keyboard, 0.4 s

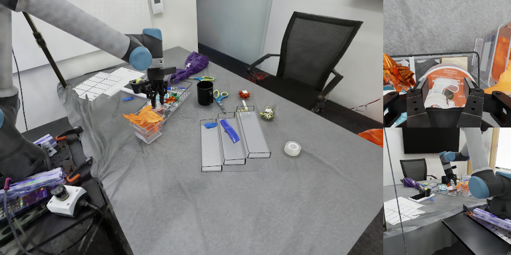R -183 526 756, -4 94 -33, -47 -31 -83, 48. Camera 611, -4 67 74, 100 6 0

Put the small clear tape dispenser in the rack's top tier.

> s1 x4
